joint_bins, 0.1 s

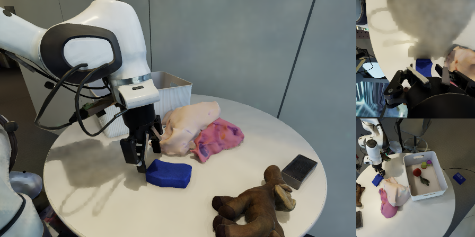R joints -35 -52 7 -171 -4 126 59, 245 -166 52, 1 -18 -98, 100 5 0, 76. Camera -61 -360 353, 83 33 -44, 38 -92 3

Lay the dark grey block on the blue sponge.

129 141 119 142 124 129 108 221
